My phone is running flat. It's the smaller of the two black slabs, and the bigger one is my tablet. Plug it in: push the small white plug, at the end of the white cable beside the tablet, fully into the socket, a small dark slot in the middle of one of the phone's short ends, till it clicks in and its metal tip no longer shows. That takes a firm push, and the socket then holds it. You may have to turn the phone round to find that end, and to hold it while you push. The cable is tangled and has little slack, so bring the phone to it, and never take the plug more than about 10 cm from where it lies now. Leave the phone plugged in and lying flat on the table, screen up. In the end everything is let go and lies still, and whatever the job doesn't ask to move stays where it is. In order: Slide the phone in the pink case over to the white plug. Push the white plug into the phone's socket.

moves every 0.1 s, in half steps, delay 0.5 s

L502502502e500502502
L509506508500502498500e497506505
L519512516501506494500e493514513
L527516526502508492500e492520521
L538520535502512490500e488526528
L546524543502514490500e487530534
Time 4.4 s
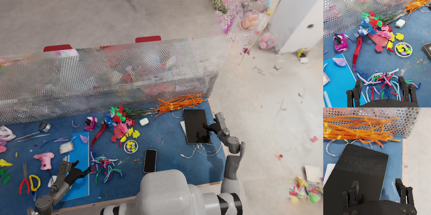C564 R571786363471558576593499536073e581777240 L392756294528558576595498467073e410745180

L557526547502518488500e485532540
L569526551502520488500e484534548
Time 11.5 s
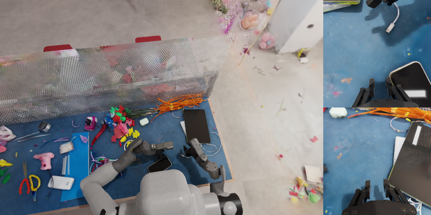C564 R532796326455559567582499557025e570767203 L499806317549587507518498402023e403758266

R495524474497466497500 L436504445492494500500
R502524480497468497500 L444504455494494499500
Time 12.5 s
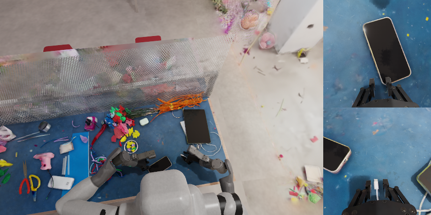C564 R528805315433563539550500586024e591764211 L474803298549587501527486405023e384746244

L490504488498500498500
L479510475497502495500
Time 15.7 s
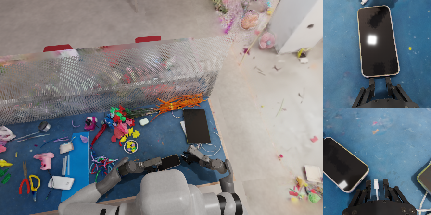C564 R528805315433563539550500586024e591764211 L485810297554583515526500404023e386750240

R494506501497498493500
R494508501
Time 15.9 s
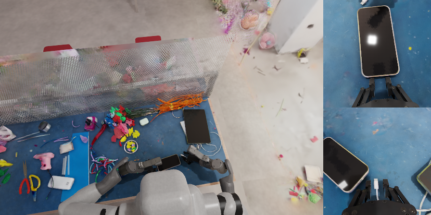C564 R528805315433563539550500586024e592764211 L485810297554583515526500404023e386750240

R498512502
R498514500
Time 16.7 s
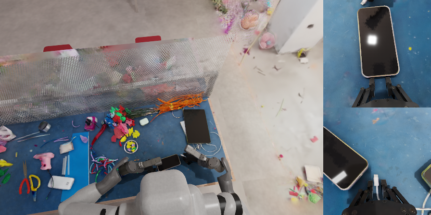C564 R529810314439571535550500587017e594764215 L485810297554583515526500404023e386750240

hold
hold
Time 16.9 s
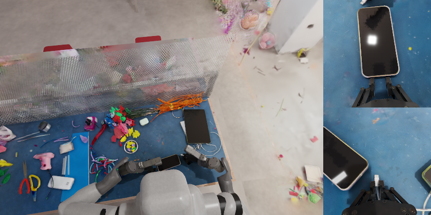C564 R529811314439570535550500587008e594764214 L485810297554583515526500404023e386750240

hold
hold
hold
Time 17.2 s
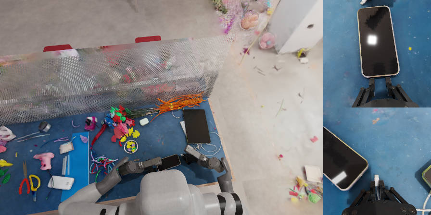C564 R529811314439571535550500587008e594764214 L485810297554583515526500404023e386750240

hold
R502494500506486501492
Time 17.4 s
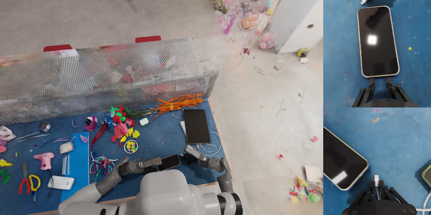C564 R529811314439571535550500587008e594764215 L485810297554583515526500404023e386750240

R503488503510472502492
R510486508514468503492
R510486508514468503492
R509492506514470501492
R505492505514470501492
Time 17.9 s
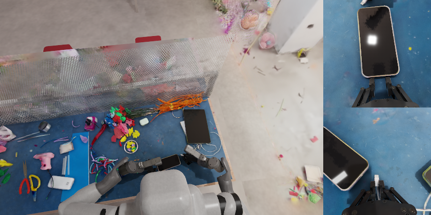C564 R528810313436570533546500589008e595764216 L485810297554583515526500404023e386750240

R502494500512468502492e545476546
R500494500514468503492e550472552
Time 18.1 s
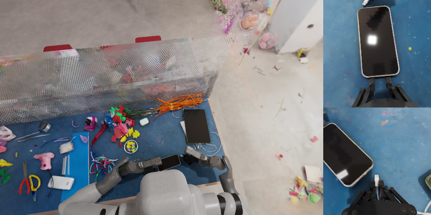C564 R528810313433568529537497593008e597763218 L485810297554583515526500404023e386750240

R504498499514468501492
R500498498514466503492
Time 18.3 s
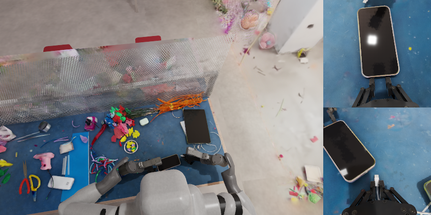C564 R529809313429566523526493596008e601763221 L485810297554583515526500404023e386750240

R498500500514468503492e528480553
R498500500512468502492e531474556
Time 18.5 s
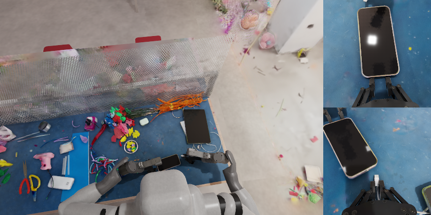C564 R529808313426565518514489598008e604761225 L485810297554583515526500404023e386750240

R501502496512466501492
R498502500514468503492
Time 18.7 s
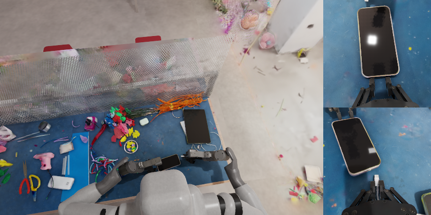C564 R529808312424563511502485599008e608759230 L485810297554583515526500404023e386750240

R499500504510482502492e509488533
R498496508e513486517
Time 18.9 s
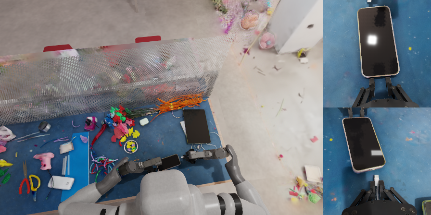C564 R529808311422562505490480598008e610758235 L485810297554583515526500404023e386750240

R501496504
R497496503
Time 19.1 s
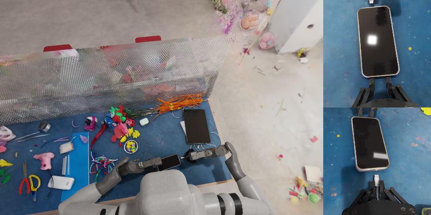C564 R529809310421561495475475594008e613756241 L485810297554583515526500404023e386750240

R497496503
R499496504
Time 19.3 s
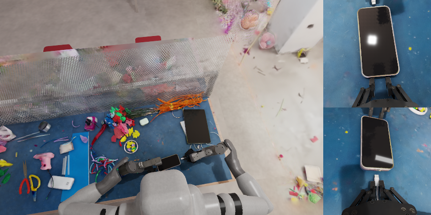C564 R528809310421561492469473591008e613755244 L485810297554583515526500404023e386750240

R500496502
hold
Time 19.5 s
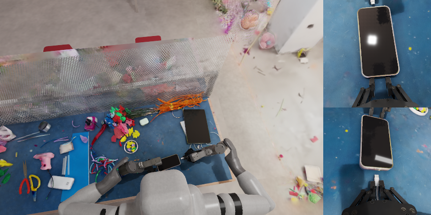C564 R529809310422561491468472590008e614754245 L485810297554583515526500404023e386750240

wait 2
R498498502502500502492
R498498502506502501492
R496500499e515480505
R493500494e518476512
R495504493
R493500496
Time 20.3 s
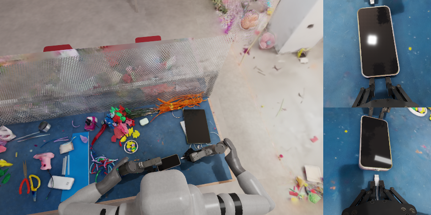C564 R528808310421561492468471590008e614754245 L485810297554583515526500404023e386750240

R489502496
R487502495e504492511
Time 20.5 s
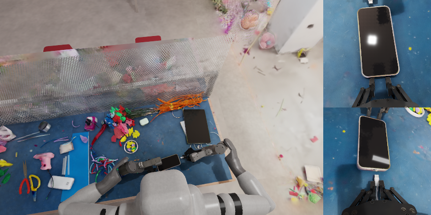C564 R528808311421561494469469590008e615753245 L485810297554583515526500404023e386750240

R489500496e506492511
hold
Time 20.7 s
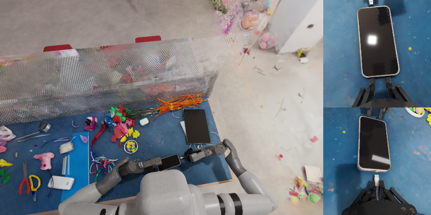C564 R527808310421561494469469590008e617751246 L485810297554583515526500404023e386750240

hold
hold
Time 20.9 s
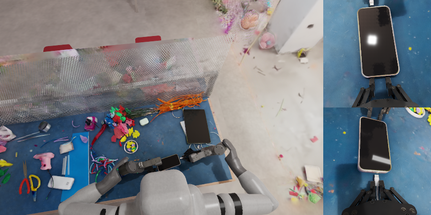C564 R527808310421561494469469590008e617751246 L485810297554583515526500404023e386750240

hold
hold
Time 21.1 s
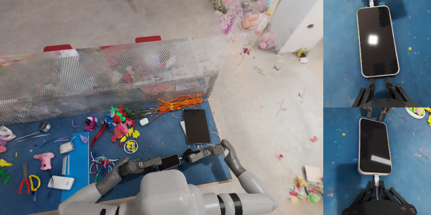C564 R526809310421561494469469590008e617750247 L485810297554583515526500404023e386750240

hold
R493498496500498502492
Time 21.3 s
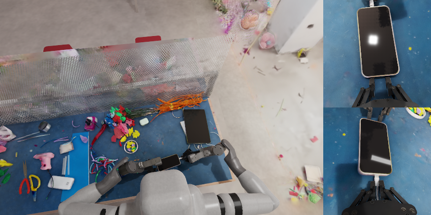C564 R526809310421561494469469590008e617750247 L485810297554583515526500404023e386750240

R488498491
R489498494
R486498491497498503492
R482496488
R483496486e503496507
R484496488499498504492e505492507
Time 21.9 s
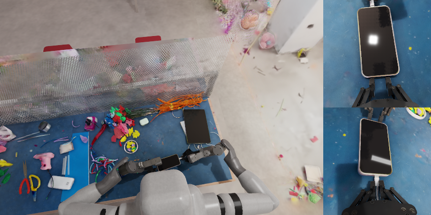C564 R525809310421561494468469590008e617750247 L485810297554583515526500404023e386750240

R483496486499496504492
R484496486497496503492
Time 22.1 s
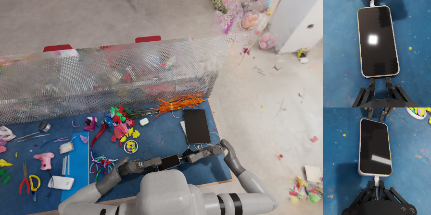C564 R525809309421561493468469590008e617750247 L485810297554583515526500404023e386750240

R484496486 L504498499
R486496487 L504498499
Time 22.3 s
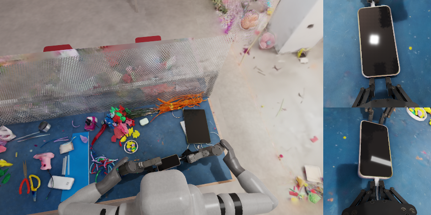C564 R524808309421561493469469590008e617750248 L485810297554583515526500404023e386750240

R486496487 L504498499
R486496487 L506498499
